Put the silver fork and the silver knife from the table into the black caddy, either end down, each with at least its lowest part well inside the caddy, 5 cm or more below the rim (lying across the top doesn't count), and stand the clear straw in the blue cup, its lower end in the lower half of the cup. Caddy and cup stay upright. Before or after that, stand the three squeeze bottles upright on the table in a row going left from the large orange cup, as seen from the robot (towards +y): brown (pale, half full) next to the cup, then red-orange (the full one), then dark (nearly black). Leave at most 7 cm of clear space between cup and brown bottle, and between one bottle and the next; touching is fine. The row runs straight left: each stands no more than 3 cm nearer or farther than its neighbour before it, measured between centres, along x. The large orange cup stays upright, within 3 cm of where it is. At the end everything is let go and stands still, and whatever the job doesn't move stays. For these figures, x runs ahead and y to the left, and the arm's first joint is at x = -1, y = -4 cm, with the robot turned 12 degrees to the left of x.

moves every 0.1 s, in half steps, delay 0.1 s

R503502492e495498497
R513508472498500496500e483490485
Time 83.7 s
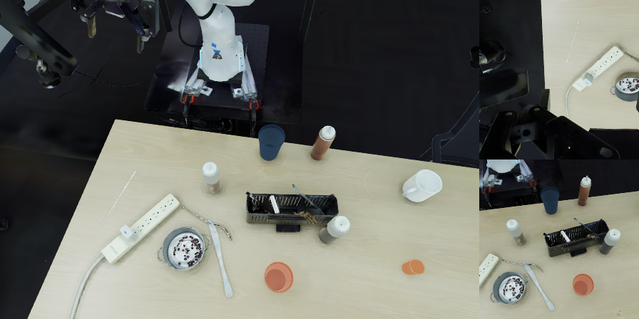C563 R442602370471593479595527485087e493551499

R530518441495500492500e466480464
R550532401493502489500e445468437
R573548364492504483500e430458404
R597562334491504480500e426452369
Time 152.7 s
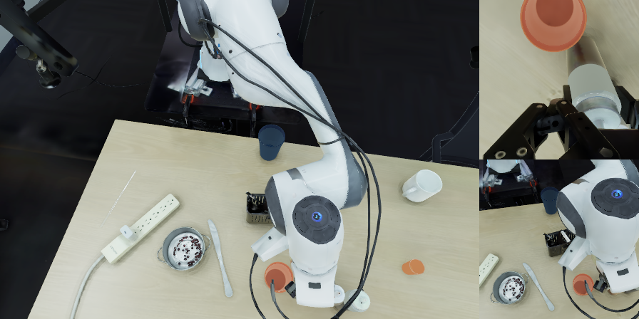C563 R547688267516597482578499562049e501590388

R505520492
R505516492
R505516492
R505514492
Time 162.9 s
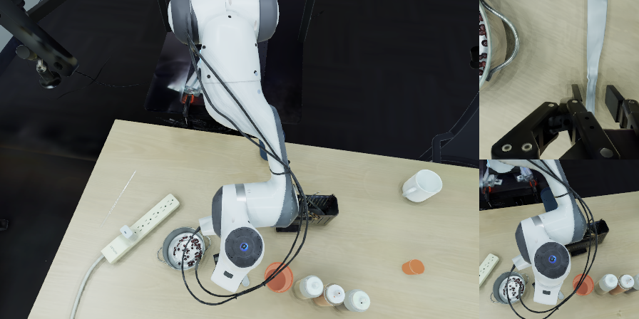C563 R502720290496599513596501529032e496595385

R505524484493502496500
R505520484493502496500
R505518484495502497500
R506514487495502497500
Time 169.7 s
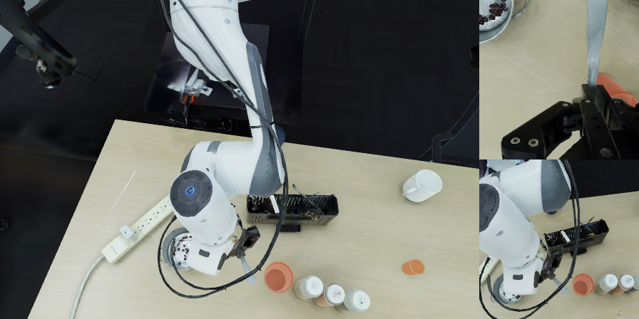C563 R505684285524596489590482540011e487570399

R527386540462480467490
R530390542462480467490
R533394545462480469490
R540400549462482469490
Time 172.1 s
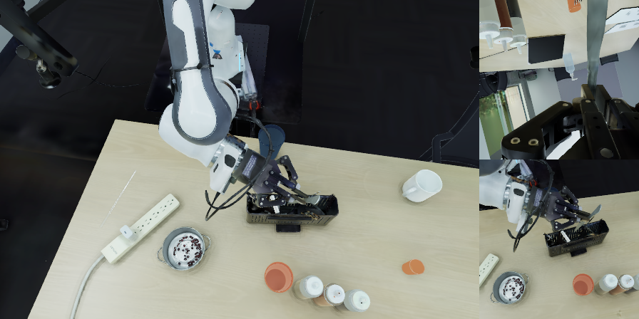C563 R541652308586532461548475584011e478552421

R505504510
R504500509
R504500509
R502500508
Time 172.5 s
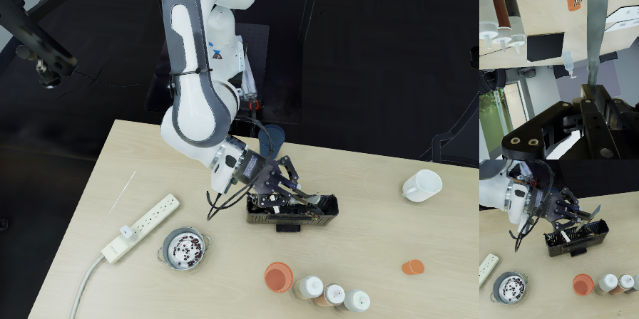C563 R541653308587531460548475584011e477553420

R500500507
R499500506
R500500504
hold
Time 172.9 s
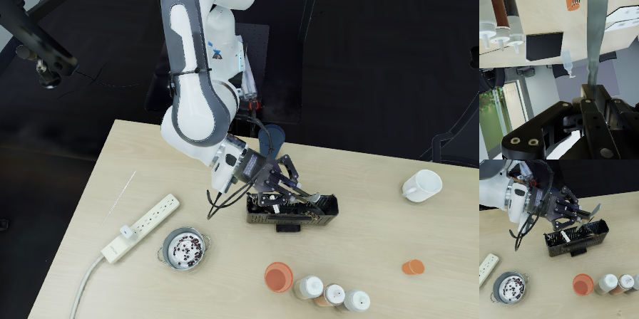C563 R541653309587530460547476585011e477553420

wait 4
R500522500
R500546500
R496568502
R494584501
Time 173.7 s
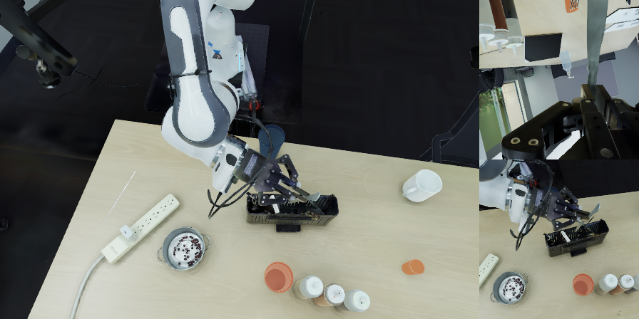C563 R542655310587530461547476585011e476553419

R487592501
R486594500
R483594501
R483592501
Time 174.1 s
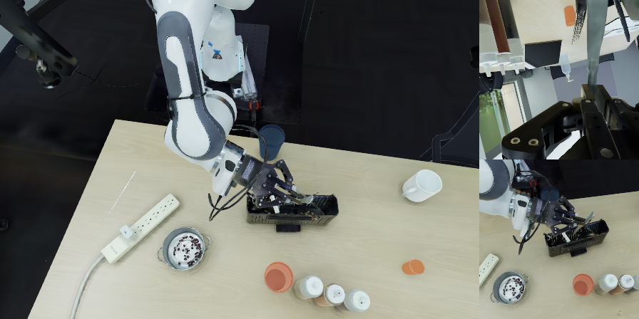C563 R541667313587530461546476585011e473558414

R487580499
R489570495
R491556492
R492546490
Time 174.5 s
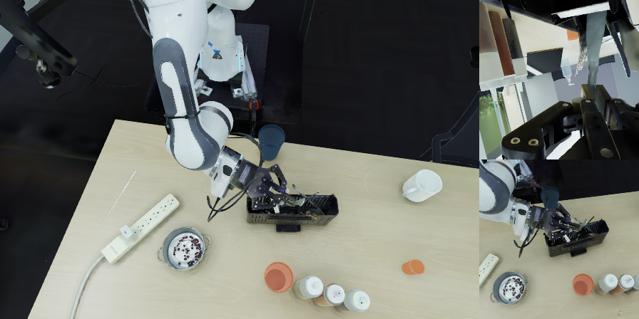C563 R539677315587530461546476585011e470562409

R495534490
R496524488
R497518489
R497514489
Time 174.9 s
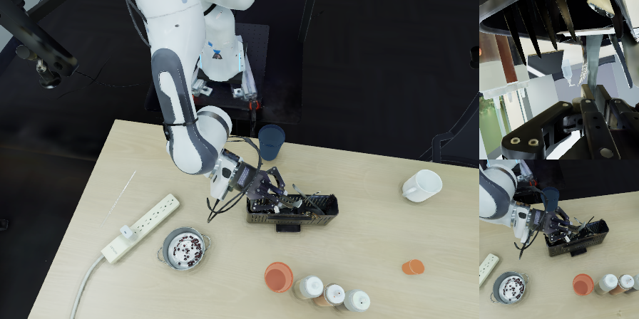C563 R538680315587529461546476585011e469564407

R497514489502500501531
R497514489502500501531
R499514490502500501530
R500512493502500501521
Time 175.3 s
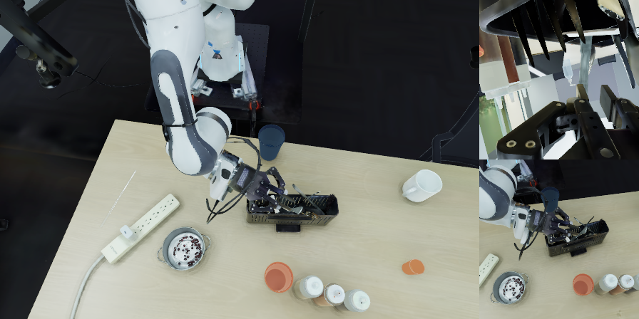C563 R538681314587529460547476585025e468565406

R501510498502498501512
R502506501
hold
hold
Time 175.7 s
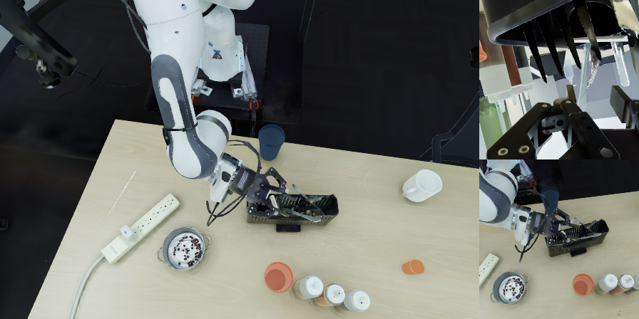C563 R538682313587529461547475585042e469566405

hold
hold
hold
hold
hold
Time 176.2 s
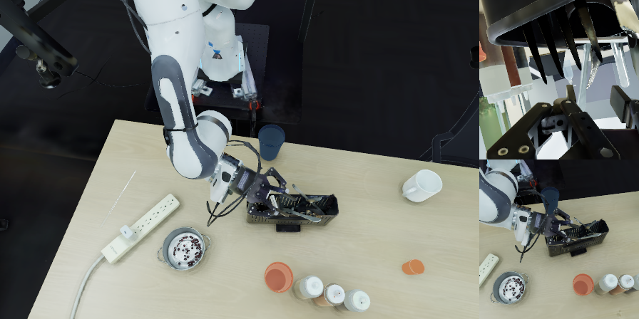C563 R538682313587530461546476585042e469566405

R474480512
R448460522
R429422531507506504500
R421388540513510506500
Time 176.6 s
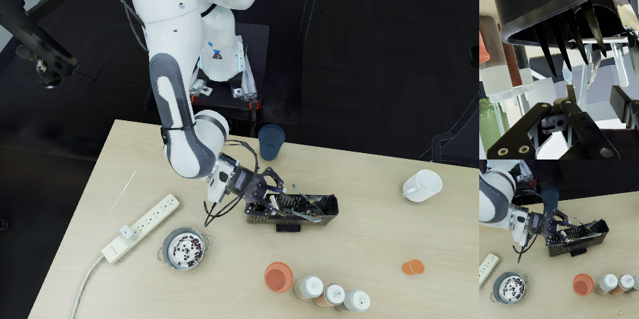C563 R535681313587531461546475585042e469564407

R425356545526516511500
R434338546534520517500
R458376545528516515487
R444390545531518519487
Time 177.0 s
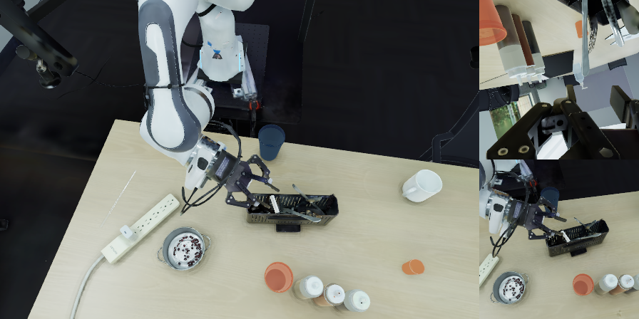C563 R524664314583538459553468579040e473554420

R423406544536522522489
R433438536527518517500
R453460527517514511500
R478488524508508505500
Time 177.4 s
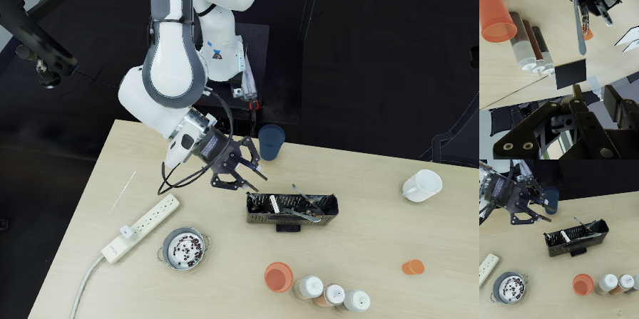C563 R515649317576551459562463569028e481545436

R491506522506504501500
R494512517
R494510513
R495504508
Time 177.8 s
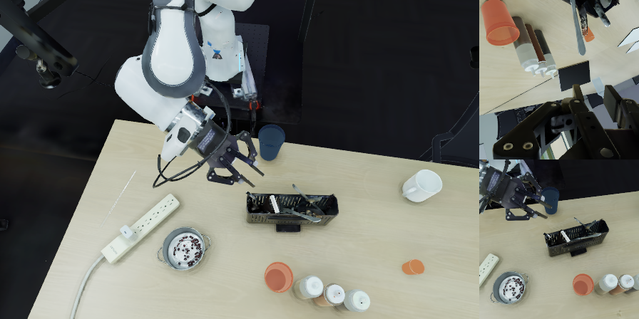C563 R514649319575552459563462567028e483544439

R497500505
R501496503
R502494501
R503496502
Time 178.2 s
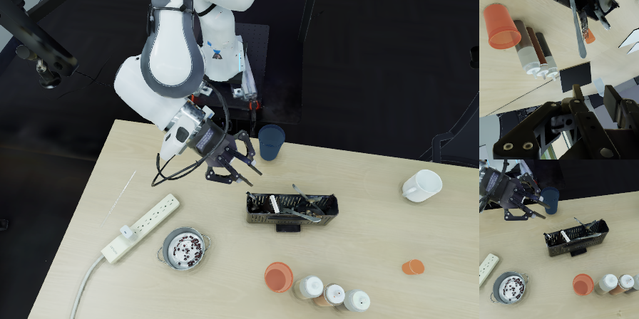C563 R513649319574553459564461566028e483544439

hold
hold
hold
hold
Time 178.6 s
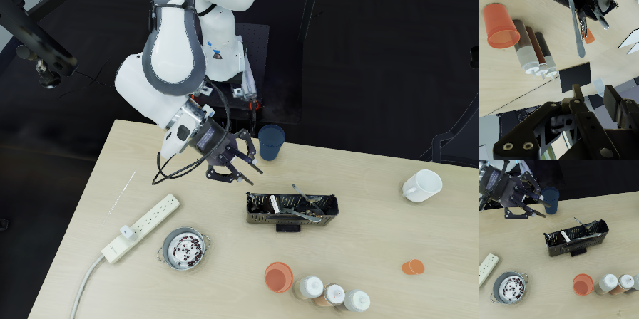C563 R514649320574553459564462567028e483544440

hold
R495498492e496502495
R486494482503504495500e488504485
R467490463509506489500e476510471
R442488442517508485500e461518450
R414494423524508480500e445530426
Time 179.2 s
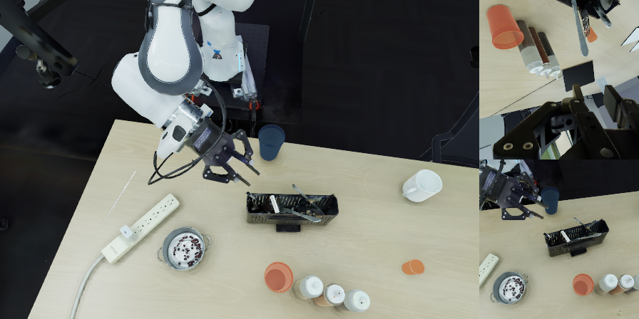C563 R511648319574553458566459563028e482544439

R384510411531510477500e432544401
R354540409539512479500e425558378
R329572415550514484500e425574363
R306602429559516492500e431590353
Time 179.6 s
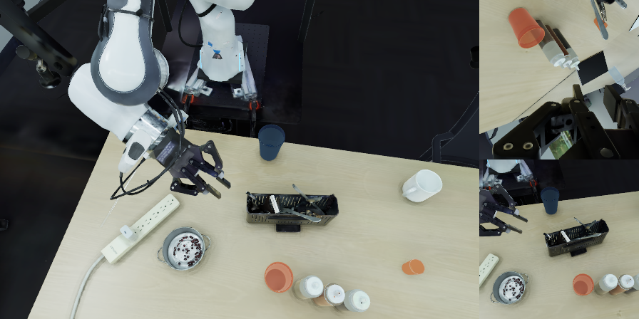C563 R492646310574553460567445550028e475548431

R289626448567516502500e441604350
R277640472575516512500e454614351
R273644497584518524500e468624355
R274636519588518536500e483628362
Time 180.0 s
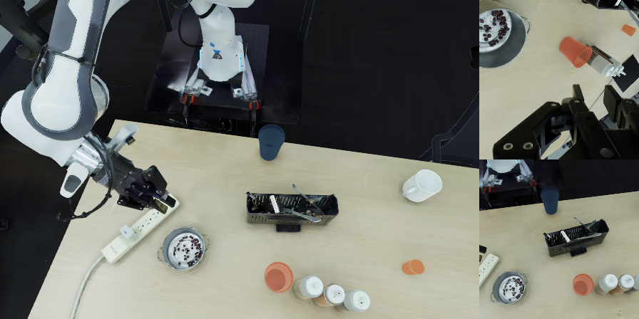C563 R460660306569565470572434522028e467558416

R281618533591518547500e495630372
R296592543590518556500e507630384
R314564544586518563500e516628395
R337536542579516566500e522622408
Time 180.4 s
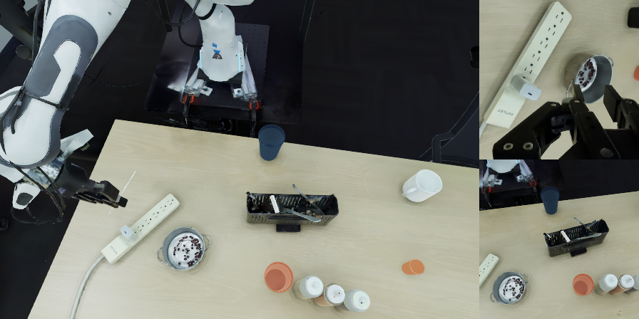C563 R426675314551586494584448485028e465571402

R365512536572514566500e524612421
R393498525563510561500e524602432
R422490515551506551500e520588446
R450492504538502538500e515572457
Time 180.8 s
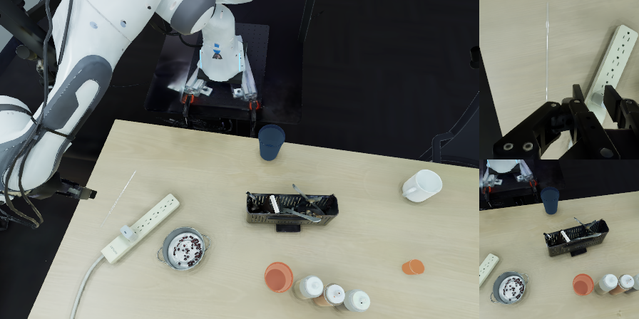C563 R406675321526595519591482463028e467582393

R472500499525498525500e509554470
R488504497517496515500
R495504497513494510500
R499502497510494506500
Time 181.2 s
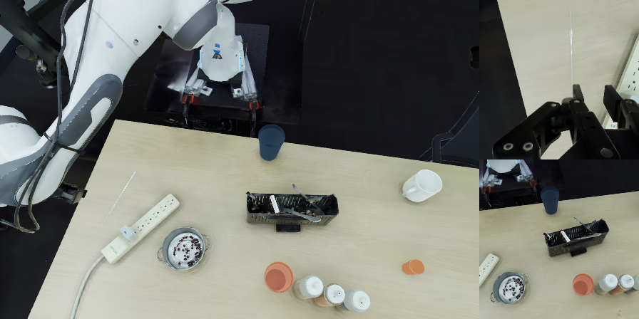C563 R400675322516595527592496460028e468587390

R504500498510494506500
R505500496510494504500
R505502496508494505500
R503504495507494504500
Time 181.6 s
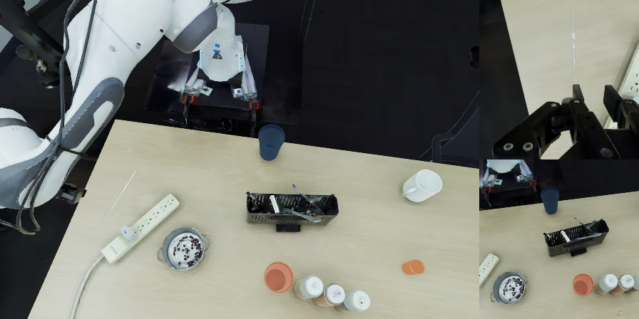C563 R400674322515594530592498461028e469588389

R501504498
hold
R496498502
R496496502
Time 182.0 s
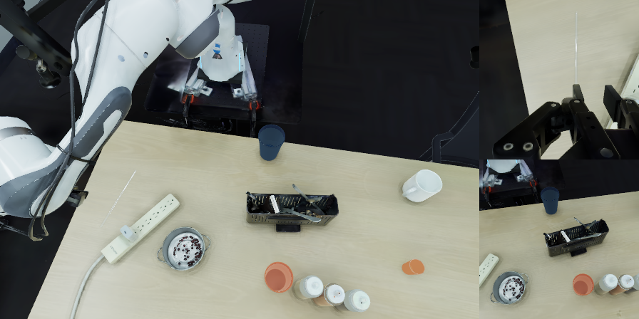C563 R401675321512594533593501463028e469591388

R499496502
hold
hold
hold
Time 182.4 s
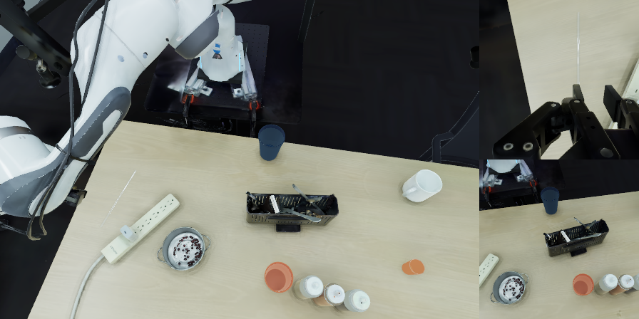C563 R400675321512594533593502463028e469591388

R503498499
R506498499
R506498499
R506498499
R506526499
R506556499
R503584499
R497602498
R492606497
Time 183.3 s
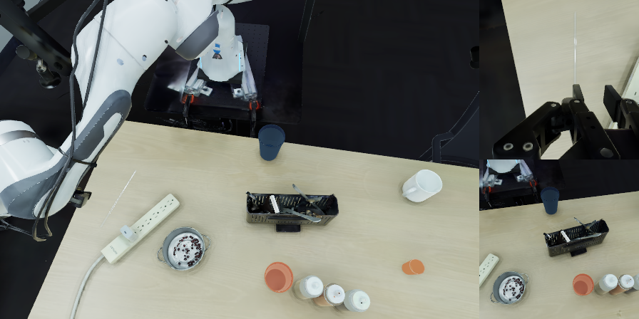C563 R402680322514593533593500463028e469592387

R492586495
R493574493
R491562492494502501500
R492556490494502501500
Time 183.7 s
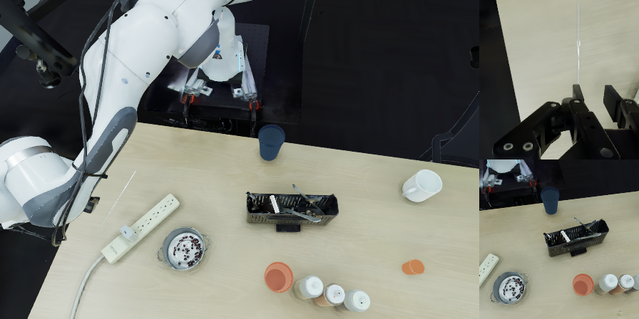C563 R402691322513593535593500463028e469597386

R491552492494502501500
R491548492493500503500
R491544492493500503500
R493542493494500501500
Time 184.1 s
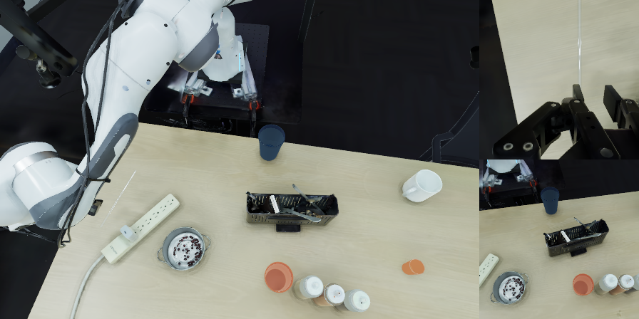C563 R402696322514593534593500463028e468599385

R493540493
R493540493
R491538492
R491532492493500503500
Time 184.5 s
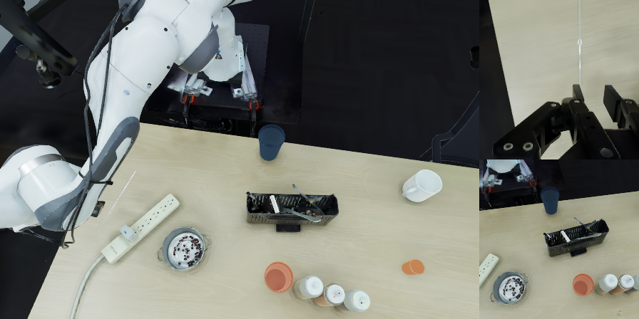C563 R402699322514593534593500462028e468600385

R489526491493500503500
R491522492
R493518493
R493518493
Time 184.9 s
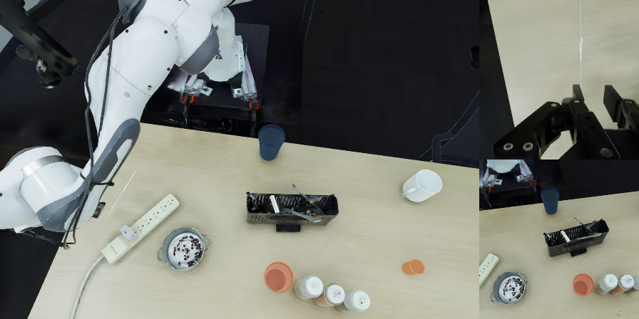C563 R402701322514593534593500462028e468601385

R493518493
R492516497
R496512500
R496506502
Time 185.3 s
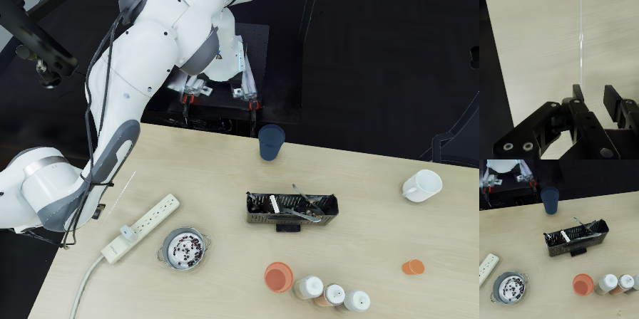C563 R401703321514594531593499462028e468601384

hold
hold
R500496500
hold
